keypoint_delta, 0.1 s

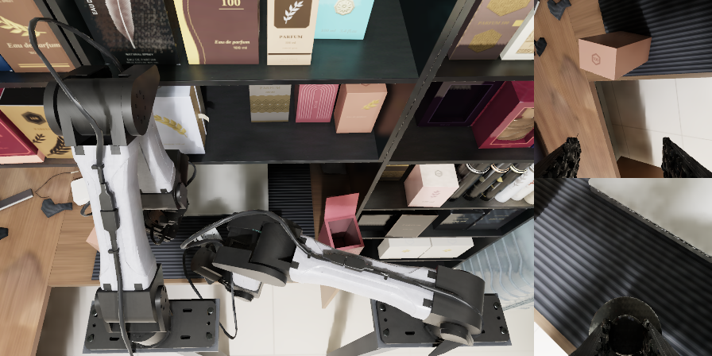R -152 1018 314, -44 70 56, 81 3 59, 21. L -269 819 313, -51 85 10, 83 52 -21, 53. Camera 1132, 0 89 47, 100 0 0

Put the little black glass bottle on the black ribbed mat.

R506521497512507500503504495 L500500500500500500500500500
